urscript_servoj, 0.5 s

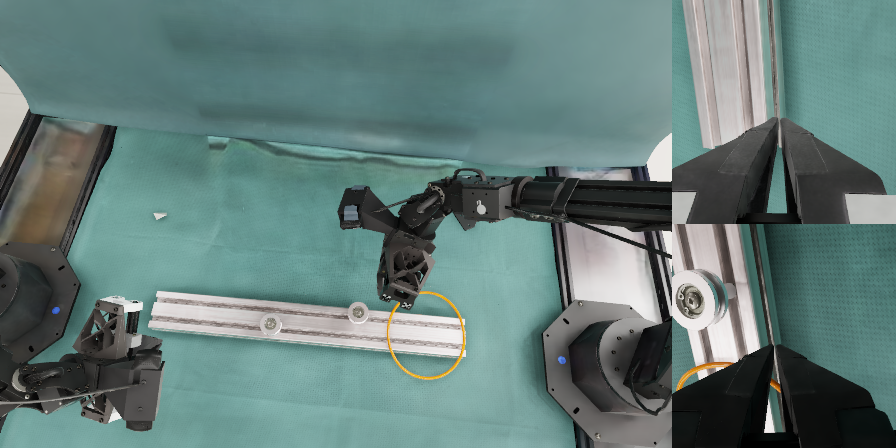R joints -28 10 32 37 50 -43, 78 -119 59, -40 27 -88, 89 -12 -44, 0. L joints -31 -6 52 38 50 -52, -39 214 69, 39 -26 -88, -91 4 -42, 0. Camera -109 -59 719, 41 4 -91, 11 -99 0
servoj([-0.4910, 0.1763, 0.5607, 0.6490, 0.8747, -0.7446]) # right
rq_move(255) # right
servoj([-0.5451, -0.1126, 0.9078, 0.6670, 0.8642, -0.8991]) # left
rq_move(255) # left

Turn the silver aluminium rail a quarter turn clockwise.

servoj([-0.4965, 0.1845, 0.5342, 0.6516, 0.8924, -0.7441]) # right
servoj([-0.5508, -0.0857, 0.8871, 0.6689, 0.8792, -0.9014]) # left
